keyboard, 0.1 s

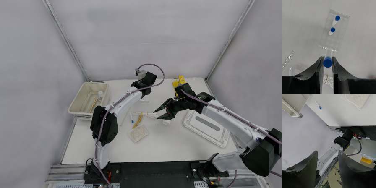R 83 571 320, -70 70 14, 47 59 -66, 33. L 6 616 540, -12 61 78, 96 -12 24, 11. Camera 802, -1 77 63, 100 2 0

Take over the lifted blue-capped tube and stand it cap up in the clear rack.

L> d3 f6 w5 k2 x11
